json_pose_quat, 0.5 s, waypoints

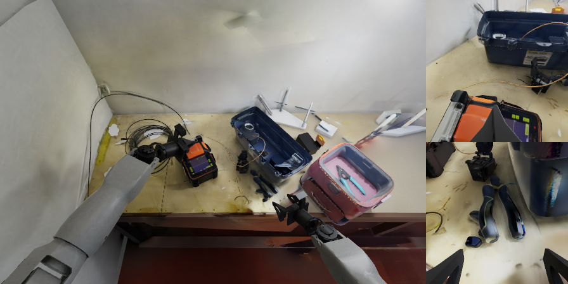R 485 -224 47, 78 46 -42, 45 -88 -13, 78. L 663 148 215, 57 -71 -41, -78 -62 0, 0. Base. Head 0 54. Camera 162 60 913, 59 1 -81, 0 -100 -1
{"right": {"position": [0.485, -0.224, 0.047], "rotation": [0.179, -0.828, -0.162, -0.506], "gripper": 0.078}, "left": {"position": [0.663, 0.148, 0.215], "rotation": [0.235, 0.758, -0.364, 0.487], "gripper": 0.000}, "base": [0.000, 0.000, 0.000], "head": [0.000, 0.946]}

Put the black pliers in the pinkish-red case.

{"right": {"position": [0.515, -0.204, 0.025], "rotation": [0.170, -0.832, -0.153, -0.506], "gripper": 0.090}}
